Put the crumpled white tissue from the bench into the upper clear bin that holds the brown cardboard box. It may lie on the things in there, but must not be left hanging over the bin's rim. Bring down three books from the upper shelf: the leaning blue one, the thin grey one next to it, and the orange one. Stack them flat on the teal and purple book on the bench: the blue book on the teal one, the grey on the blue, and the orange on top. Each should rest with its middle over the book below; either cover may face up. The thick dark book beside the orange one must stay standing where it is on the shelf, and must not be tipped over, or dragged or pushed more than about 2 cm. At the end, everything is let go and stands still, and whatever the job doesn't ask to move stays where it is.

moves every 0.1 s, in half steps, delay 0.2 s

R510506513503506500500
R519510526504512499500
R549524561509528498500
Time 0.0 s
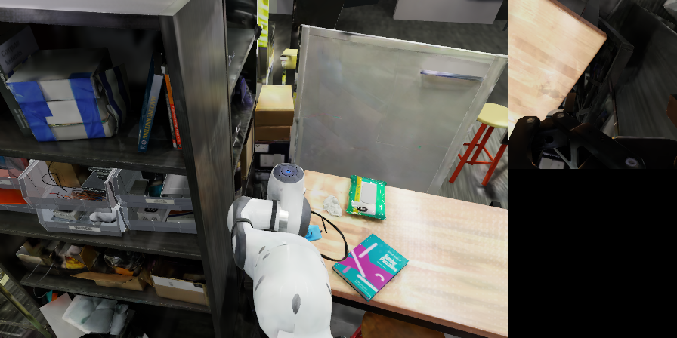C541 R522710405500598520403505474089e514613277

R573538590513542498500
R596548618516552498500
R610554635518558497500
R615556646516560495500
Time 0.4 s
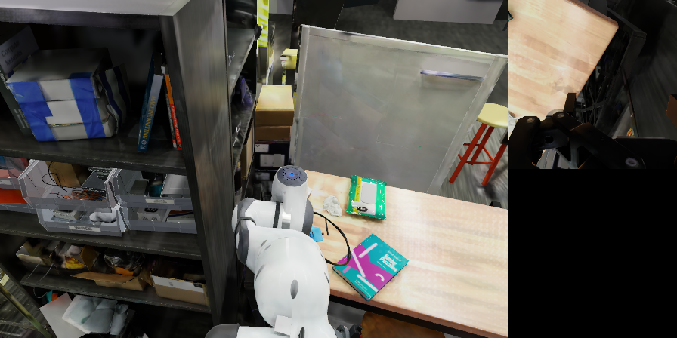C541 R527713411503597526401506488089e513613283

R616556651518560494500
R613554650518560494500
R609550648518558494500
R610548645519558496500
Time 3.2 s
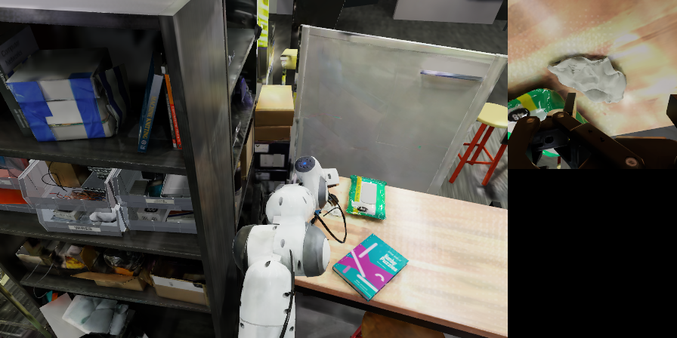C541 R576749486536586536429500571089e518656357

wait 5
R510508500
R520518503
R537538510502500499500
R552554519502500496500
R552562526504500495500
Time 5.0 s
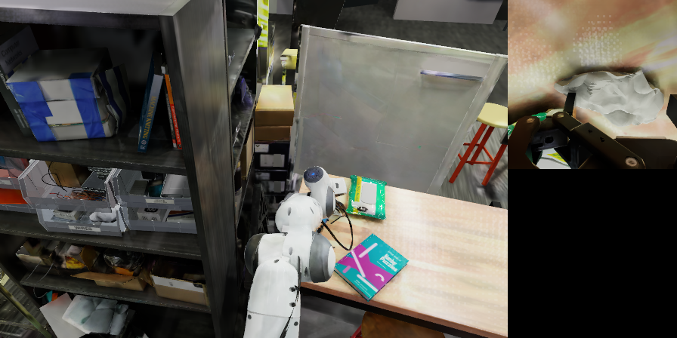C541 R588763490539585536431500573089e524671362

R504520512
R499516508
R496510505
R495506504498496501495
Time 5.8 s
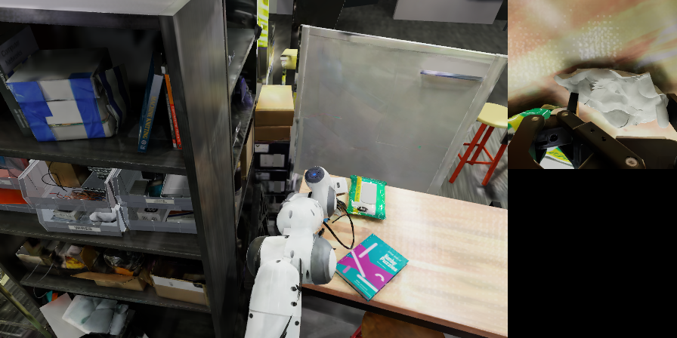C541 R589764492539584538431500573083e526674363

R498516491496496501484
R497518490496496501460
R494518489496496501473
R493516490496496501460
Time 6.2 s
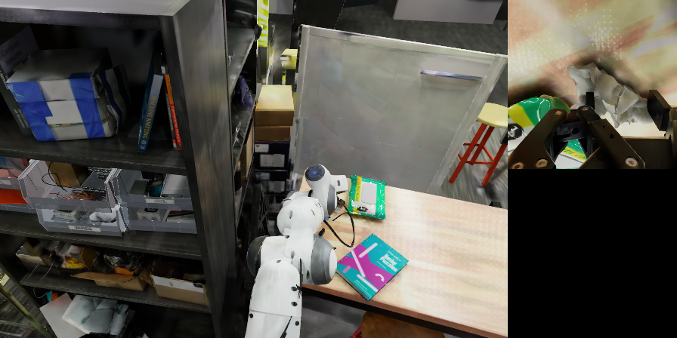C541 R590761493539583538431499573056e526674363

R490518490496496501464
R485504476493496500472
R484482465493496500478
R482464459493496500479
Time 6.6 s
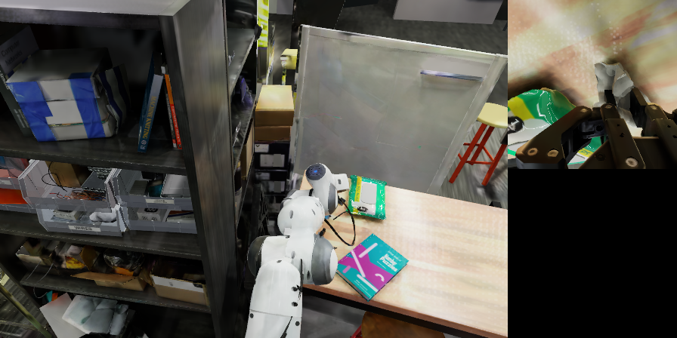C541 R590760494540583539431499573021e526674363

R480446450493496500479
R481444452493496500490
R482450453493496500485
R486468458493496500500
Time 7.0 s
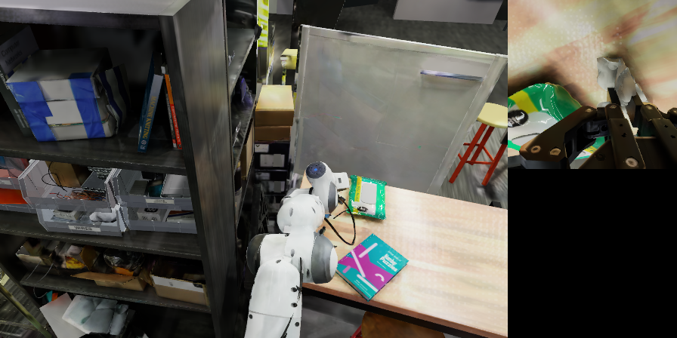C541 R589756493539583539431498572009e525670362

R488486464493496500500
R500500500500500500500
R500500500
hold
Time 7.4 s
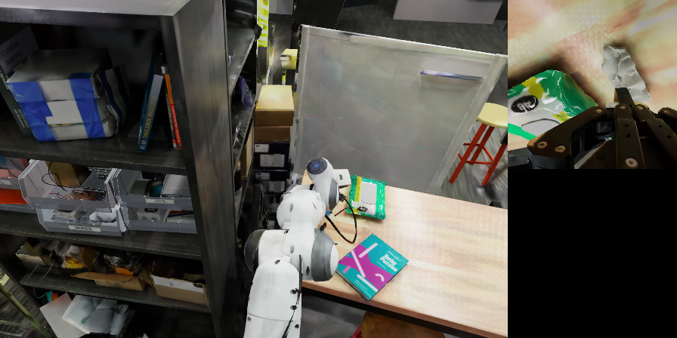C541 R589751491539584539431498572000e524665360

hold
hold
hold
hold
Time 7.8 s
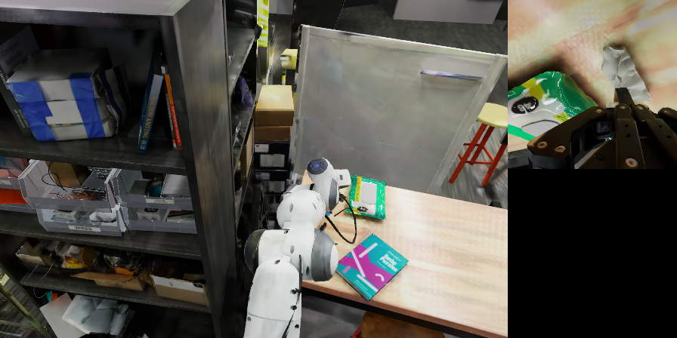C541 R589751491538584539432498573000e524665360

hold
hold
hold
hold
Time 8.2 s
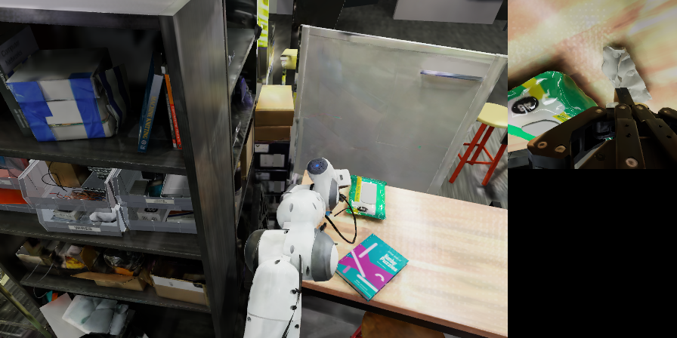C541 R589751491538584539432498573000e524665360

hold
hold
hold
hold
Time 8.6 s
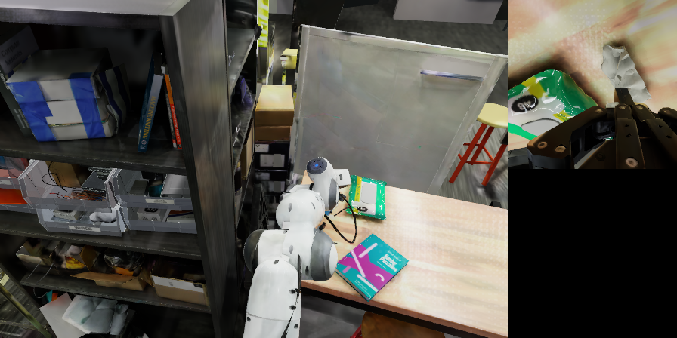C541 R589751491539584539431498573000e524665360

hold
hold
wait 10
R501502502500492500540
R501506504500486500540
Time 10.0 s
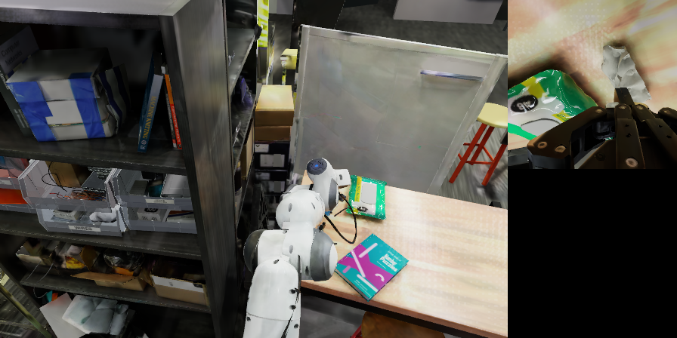C541 R589751491539584539431498572000e524665360

R504512509497474500540
R504518512498464501540
R505520516498458501540
R507518520500454500530
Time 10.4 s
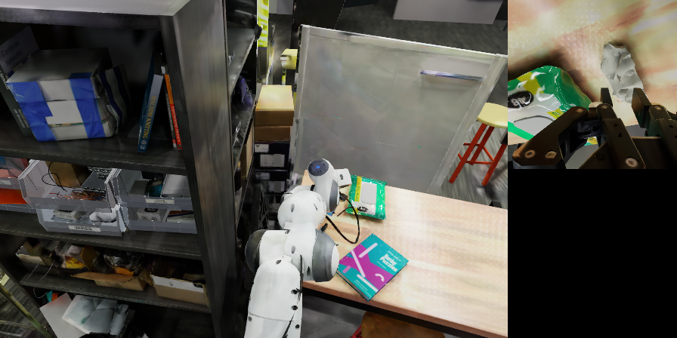C541 R589752492536583541425500566034e526665360

R507516522500454500518
R506514528500454500505
R504514529501462502500
R504516529503470500500
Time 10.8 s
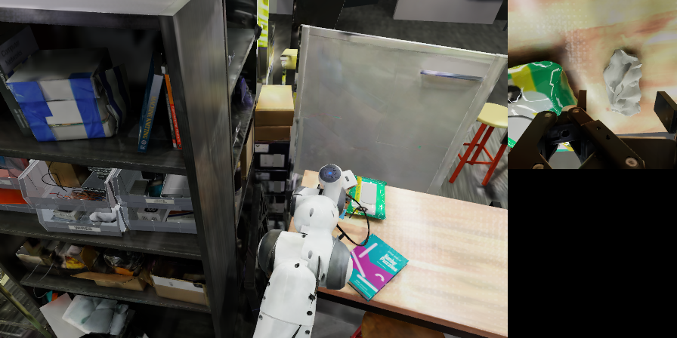C541 R590756493526584547411502546070e533667359

R502520526502482503500
R499522526502490503500
R496522525
R496520525
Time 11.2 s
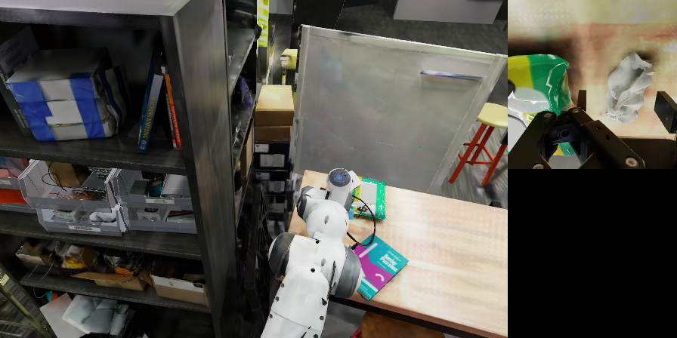C541 R591759494520584550406502533070e539671358

R497520522
R498520521
R500518520
R499520516
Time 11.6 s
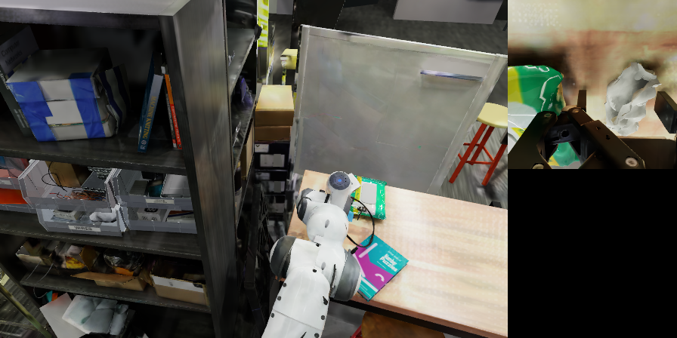C541 R591763496519584551405502532070e540676359

R497518512
R495518506
R494516505
R494514502
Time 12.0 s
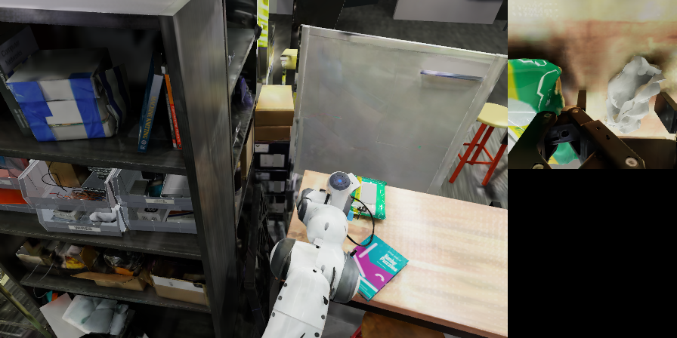C541 R592763498519583552405502532070e540679360

R493512500497500502491
R493510500497500502491
R493510500497500502479
R493512498495500504487
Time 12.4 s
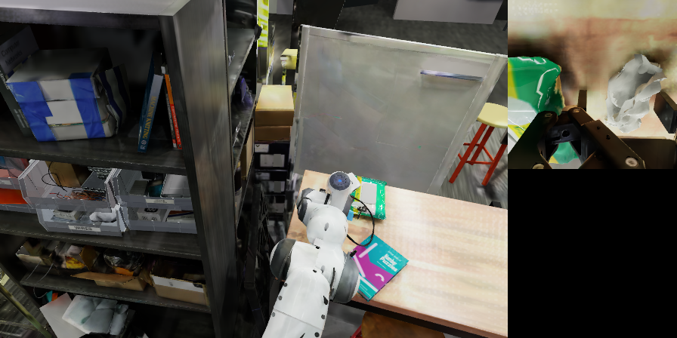C541 R592763499519583553405502532069e540679360

R493512498495500504476
R496516495495500504487
R496516495495500504476
R495516494495500504486
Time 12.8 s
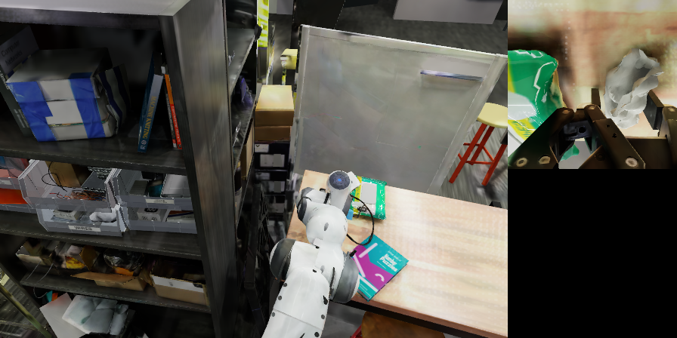C541 R592762499519583553405502532042e540679360

R495516494495500504475
R496516495495500504475
R496516495495500504463
R496516495497500502463
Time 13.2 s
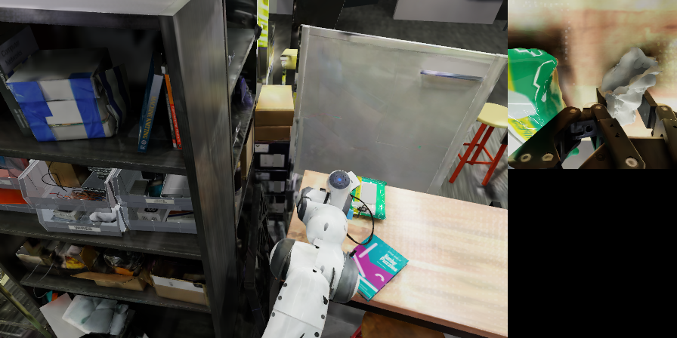C541 R592762499519583553405502532037e540680360

R496516495497500502463
R496516495
R496516495
R496516495
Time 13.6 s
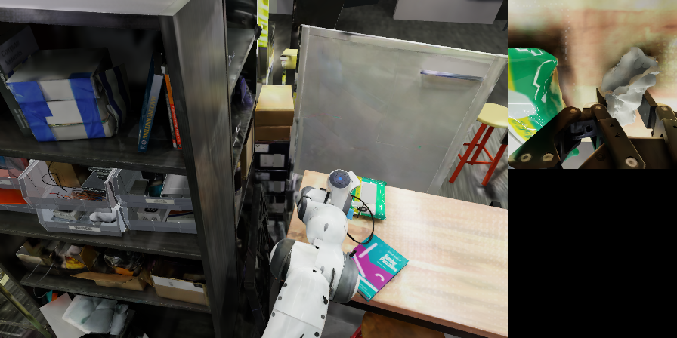C541 R592762499519583552405502532037e540679360

R496516495
R496516495
R496516495
R496516495
R496516495
R496516495
R496516495
R496516495
R496516495
R496516495
R496516495
R496516495
R496516495
R496516495
R496516495
R496516495
R496510495
R495506494
R496492491
R496480488
R491458474
R487438462
R484422452
R481410449
R482416453
R482430459
R483450468
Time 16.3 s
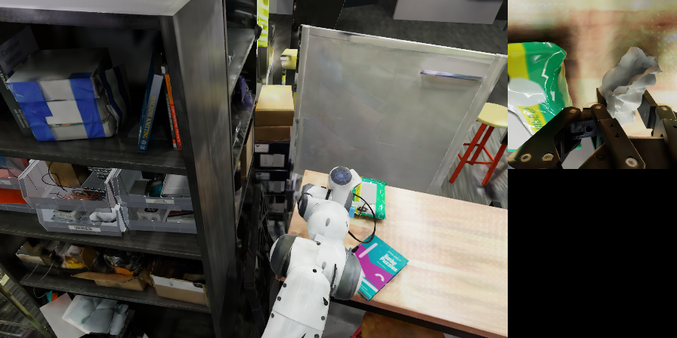C541 R591757496519584551405502532037e540673358

R486462475
R490468483
R490468487
R492466489
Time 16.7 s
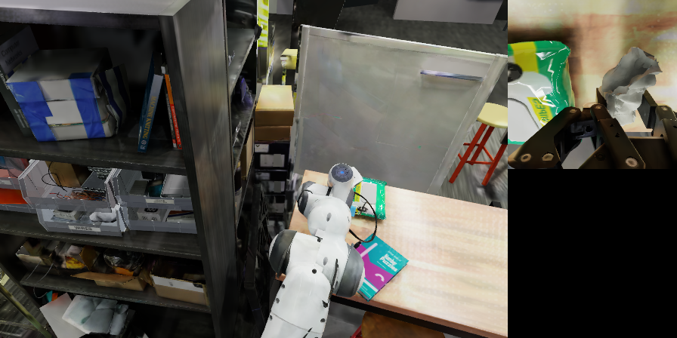C541 R590754493518585549405502532037e539666356

R491462492
R492468489
R492480486
R492496486
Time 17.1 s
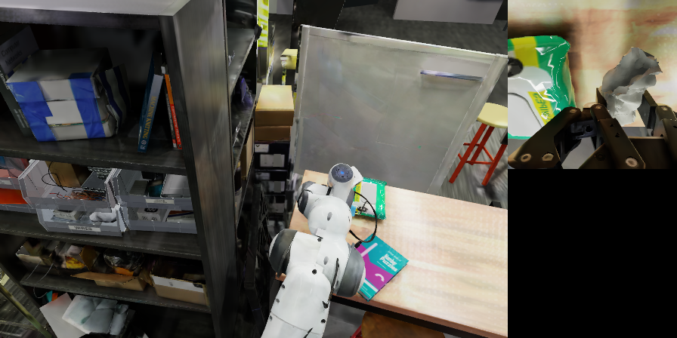C541 R590751493518584551405501532037e539664355

R494508489
R498512494
R501510502
R504506505
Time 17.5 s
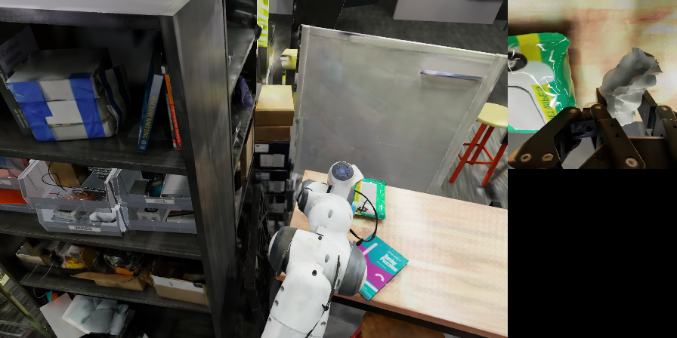C541 R589748491518584551405501532037e539661354

R503500508
R503500508
R503500508
R503500508
R503500508
R503500508
R503500508
R502502506
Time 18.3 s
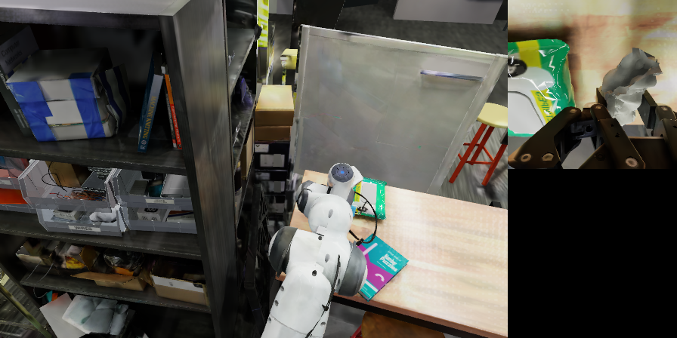C541 R589749491518584551405501532037e539660354

R502504506
R501506504
R501506504
R500504503
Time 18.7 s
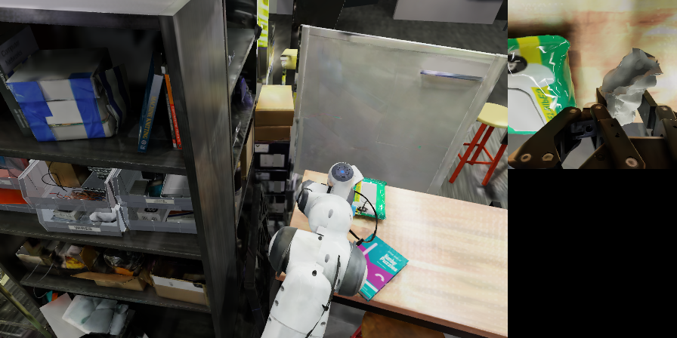C541 R589749491518584551405501532037e539661354

hold
hold
hold
hold
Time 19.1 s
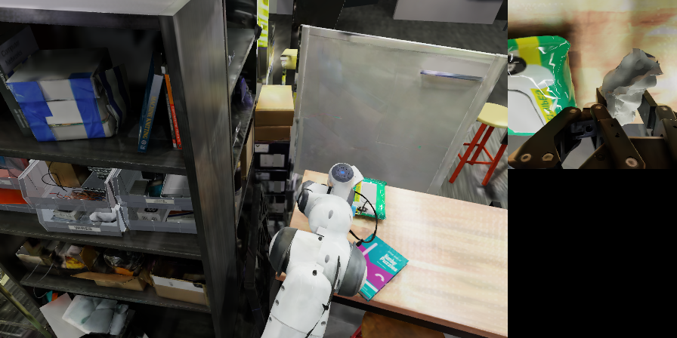C541 R589749492518584551405501532037e539662354

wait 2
R495488484
R493476470
R483450440
R474426409
R456412378
R441408352494504502490
R410420335492506503490
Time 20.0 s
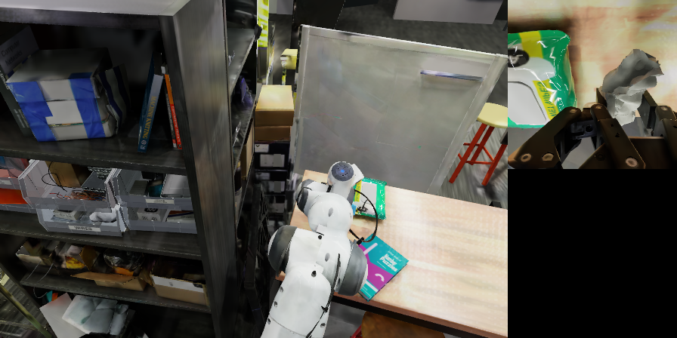C541 R588744489518583552405501532037e538656351

R389432326491512504490
R371446319490516507490
R362454316489520506490
R363456315489520506490
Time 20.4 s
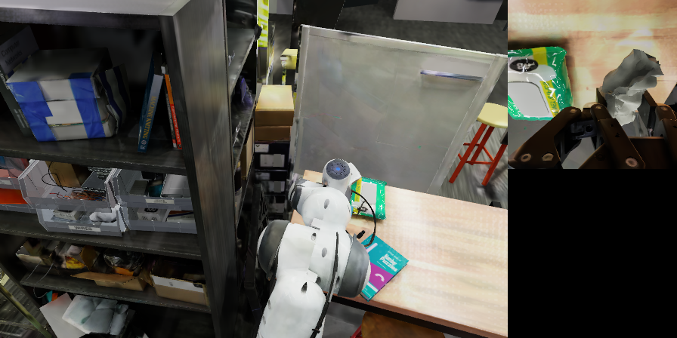C541 R578733474518585550405500533037e531638340

R367458317491522504490
R370458318491522504490
R372458316488522504490
R373458318488520504490
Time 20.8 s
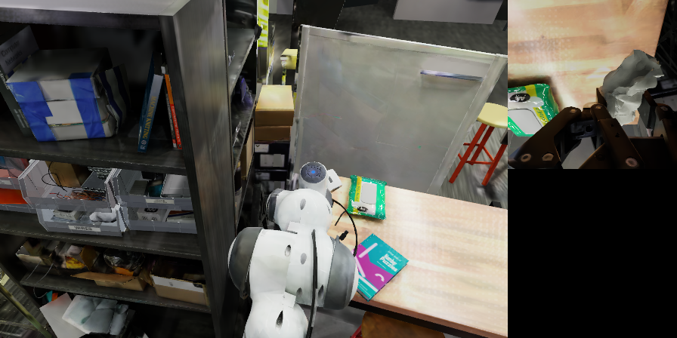C541 R557727455519588545408499540037e519623324

R374456319491520504490
R376456323492520503490
R378456324492520503490
R379458326493520500490
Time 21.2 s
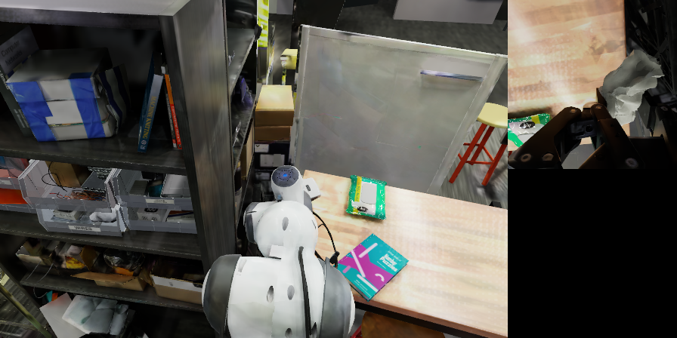C541 R537721435519591537412499548037e512615305

R383458328493520500490
R384458332496518501490
R386460335496518501490
R384460347497516502490
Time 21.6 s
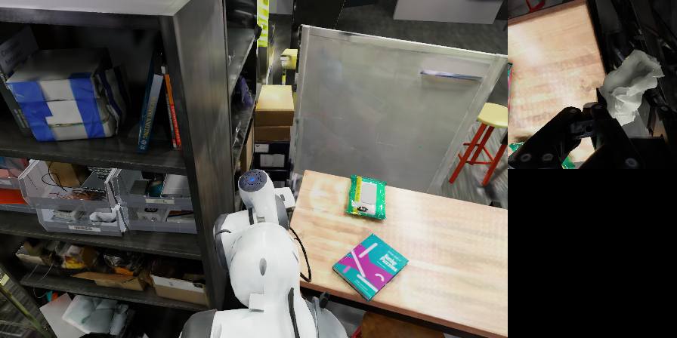C541 R516714415519593530416500555037e507613285

R384460357500514503490
R383460375504508502490
R383460388506504501490
R383458405507496500490
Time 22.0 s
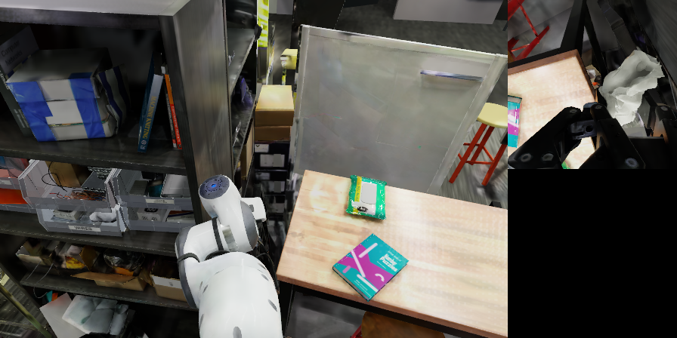C541 R495708397519595526419500558037e505615267

R381458419509492498490
R379454439512486499490
R376448455514482499490
R371442475516476498490
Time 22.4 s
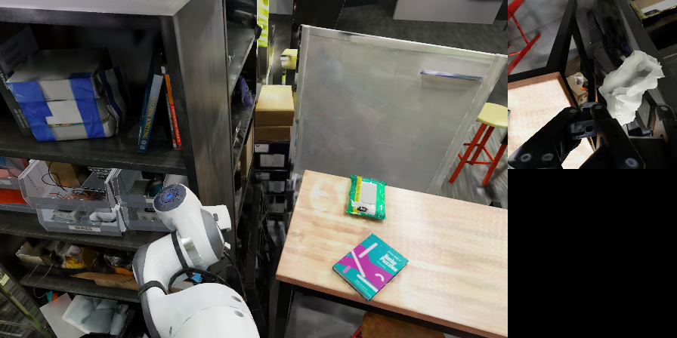C541 R473701385516595528415499553037e506618256

R366440488516470498490
R361440505519464498490
R352444519519460498490
R347448533518454497490
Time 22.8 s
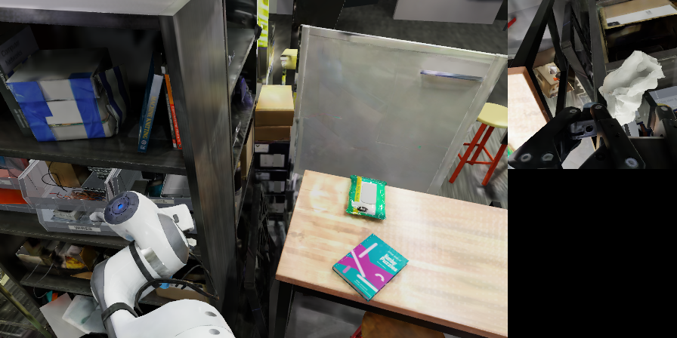C541 R450692381511592538407495537037e507619255

R345450544519450496490
R343450551520450493490
R341450552520448493490
R337448550521448494490
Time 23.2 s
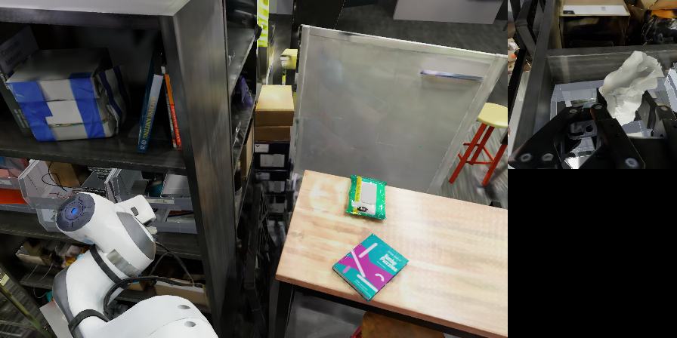C541 R426682382500588548401492513037e505617260

R336446548521448494490
R343450554522452493490
R348454557524456495490
R365466567525468496490
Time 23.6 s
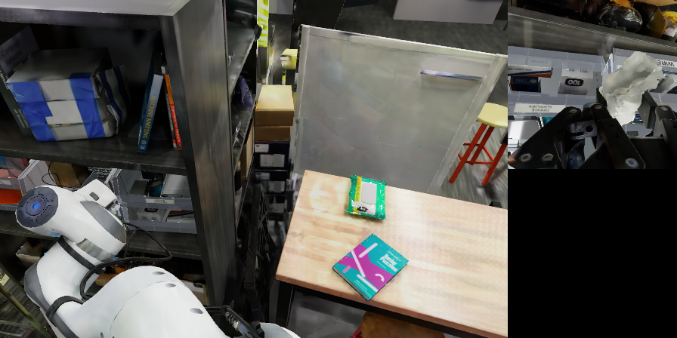C541 R401673387487582555401494485037e500614272

R381474575525476496490
R407486580523490500490
R423492581522500503490
R440500580522508506490
